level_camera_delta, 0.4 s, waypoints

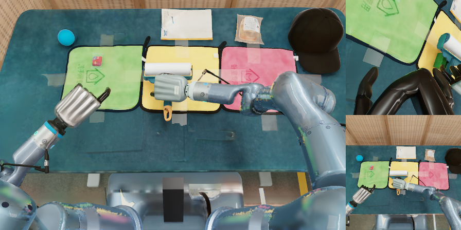R -21 794 464, -2 94 35, -100 -1 -3, 44, tips -13 95 116, -27 132 137, -35 86 99, -47 84 79, -64 80 73. L -238 708 387, 27 86 44, 81 -45 38, 88, tips 35 79 127, 49 154 130, 46 83 83, 57 81 65, 70 83 52. Camera 853, 0 91 42, 100 0 0

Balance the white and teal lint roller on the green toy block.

R530430490500500500508t500500499i500500500 L501501500500500500506t500501499i500499500
